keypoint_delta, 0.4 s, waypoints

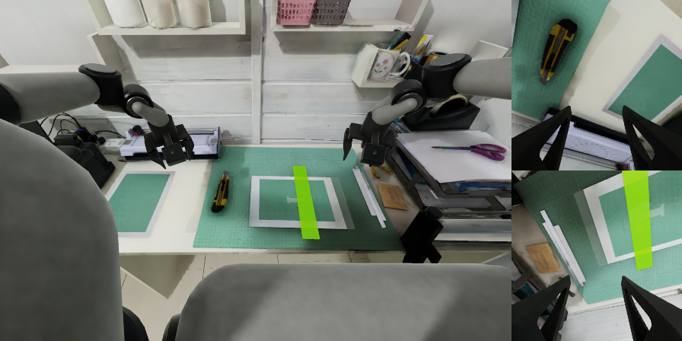R 290 371 404, 0 100 1, -93 0 36, 67. L -228 383 410, 1 100 0, -87 1 -49, 67. Base. Camera 547, 0 72 70, 100 0 0

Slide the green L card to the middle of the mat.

R499500499504500500496500503 L500498500495500500503499504 B500500500
